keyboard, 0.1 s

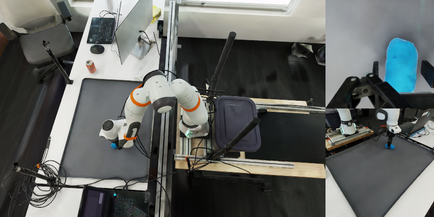R -304 1464 453, 0 100 0, 50 0 -87, 65. Camera 1485, 1 89 45, 100 -1 0

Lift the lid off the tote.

> d1 r15 s1 x1
